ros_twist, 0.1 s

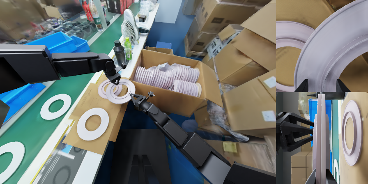R 450 63 97, 66 75 -2, -2 -1 -100, 8. L 548 178 110, -1 -4 -100, -76 -64 4, 31. Base. Camera 218 25 543, 50 0 -87, 0 -100 0

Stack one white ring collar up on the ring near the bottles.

right_twist: {linear: {x: 0.006, y: -0.001, z: 0.006}, angular: {x: 0.00, y: 0.00, z: 0.00}}
right_gripper: {position: 0.000}
left_twist: {linear: {x: -0.003, y: 0.001, z: -0.016}, angular: {x: 0.00, y: 0.00, z: 0.00}}
left_gripper: {position: 0.030}
cmd_vel: {linear: {x: 0.000, y: 0.000}, angular: {z: 0.00}}
